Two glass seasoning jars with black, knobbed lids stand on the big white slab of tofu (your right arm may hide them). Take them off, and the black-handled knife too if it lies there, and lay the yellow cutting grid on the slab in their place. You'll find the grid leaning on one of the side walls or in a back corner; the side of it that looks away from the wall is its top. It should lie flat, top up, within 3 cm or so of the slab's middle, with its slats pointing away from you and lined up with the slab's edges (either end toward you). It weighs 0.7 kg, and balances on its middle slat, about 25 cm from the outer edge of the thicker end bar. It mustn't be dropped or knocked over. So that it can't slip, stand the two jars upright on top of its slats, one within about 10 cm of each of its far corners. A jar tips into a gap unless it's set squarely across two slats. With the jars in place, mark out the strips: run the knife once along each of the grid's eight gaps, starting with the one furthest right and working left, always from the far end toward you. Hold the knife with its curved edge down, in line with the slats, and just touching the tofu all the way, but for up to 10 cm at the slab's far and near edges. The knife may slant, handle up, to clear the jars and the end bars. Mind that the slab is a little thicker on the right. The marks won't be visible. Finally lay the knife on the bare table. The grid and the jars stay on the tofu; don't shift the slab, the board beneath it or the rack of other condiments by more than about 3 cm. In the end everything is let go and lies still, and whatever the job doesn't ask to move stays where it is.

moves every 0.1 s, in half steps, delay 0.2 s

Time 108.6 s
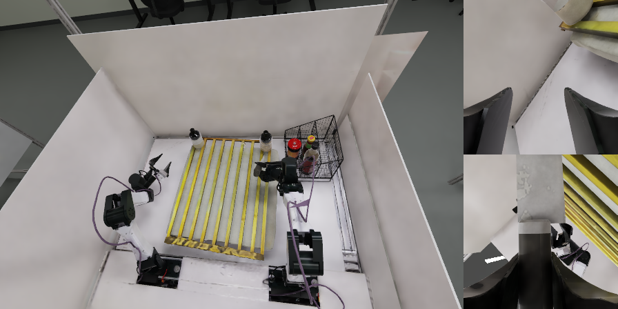C557 R501712367447551568482572433031 L379731398564494577554575462060

R512586519491506493490
R508550495498502496490
R504516482502500498490
R497520450500494500490
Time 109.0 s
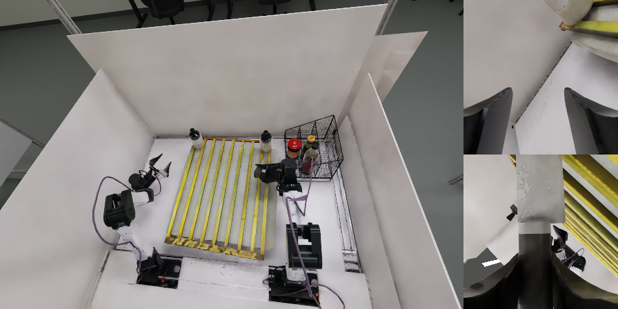C557 R501719368448552568483571432031 L379731398564494577554575462060

R493522424494488503490
R489524413492486505490
R491528408490486505490
R493532406490490505490
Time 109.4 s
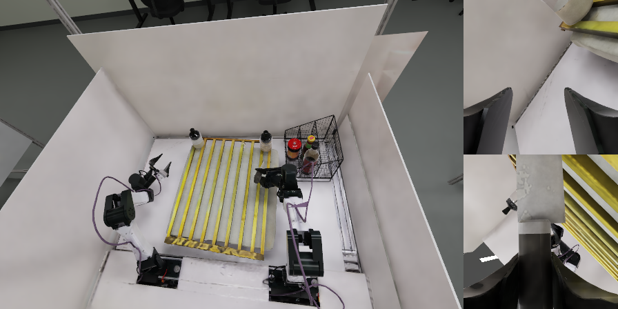C557 R501720359445550567485573433031 L379731398564494577554575462060

R497536406488492503490
R497544404480494504490
R497550406474494505490
R497556406470496503490
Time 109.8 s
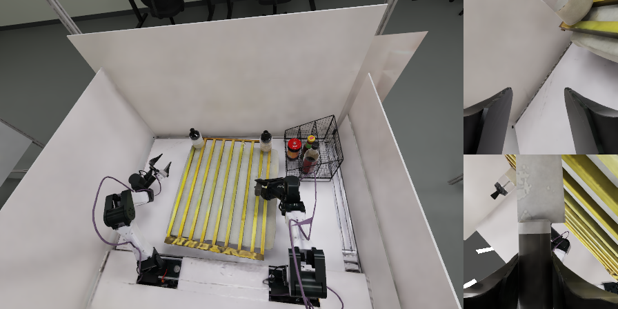C557 R500720346441548565486573434032 L379731398564494577554575462060

R494556400468496503490
R492556394468498503490
R492558394468498505490
R492558392466498505490
